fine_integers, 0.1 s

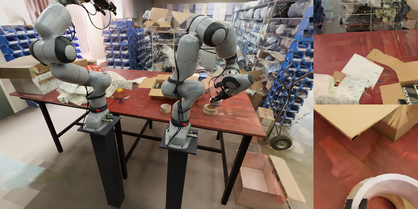R 320 -514 126, 45 51 -73, 77 -64 3, 12. L 319 300 727, 79 -5 -61, -6 -100 0, 89. Camera -865 -387 703, 84 24 -48, 27 -96 0
31996,-51417,12596,-24206,-11492,-9717,1151,31918,30034,72679,27959,-778,13682,8906

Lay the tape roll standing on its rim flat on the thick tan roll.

33159,-49242,11181,-24243,-11516,-9782,0,31923,30030,72677,27959,-750,13653,8908
